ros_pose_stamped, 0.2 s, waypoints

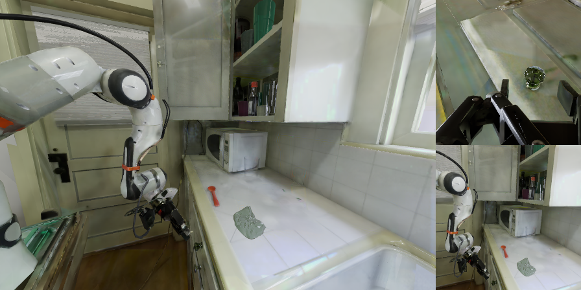R 452 -9 -115, 32 -85 -42, 13 48 -87, 58. Camera 289 -475 353, 54 82 -19, 83 -55 1
pose: {position: {x: 0.4520, y: -0.0085, z: -0.1155}, orientation: {x: -0.026, y: 0.841, z: -0.511, w: 0.175}}
gripper: {position: 0.0583}

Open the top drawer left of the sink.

pose: {position: {x: 0.4724, y: -0.0453, z: -0.1414}, orientation: {x: -0.033, y: 0.842, z: -0.507, w: 0.181}}
gripper: {position: 0.0590}
